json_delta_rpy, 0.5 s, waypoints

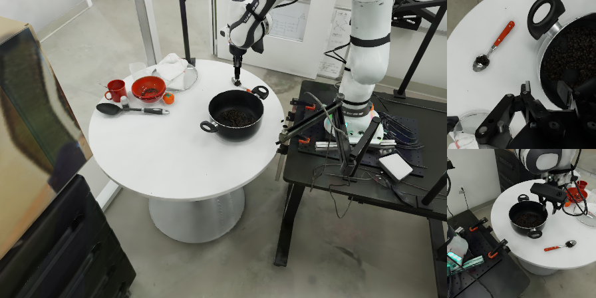R 469 -158 192, 0 0 -100, -22 97 0, 45. Camera 205 1025 1104, 17 -62 -76, -97 -26 -1

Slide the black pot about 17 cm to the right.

{"arm": {"position": {"x": -6.1, "y": 6.6, "z": -0.3}, "rotation": {"roll": 0.0, "pitch": 0.1, "yaw": 0.0}}}
